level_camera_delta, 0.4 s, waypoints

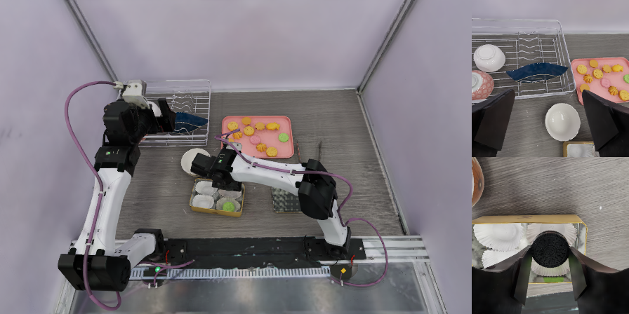R -43 847 382, 8 88 47, 99 -1 -16, 45. L -254 622 522, 17 29 94, 98 -14 -13, 90. Camera 944, -2 86 50, 100 2 0

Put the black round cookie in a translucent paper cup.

R500540498497499500488 L500500500
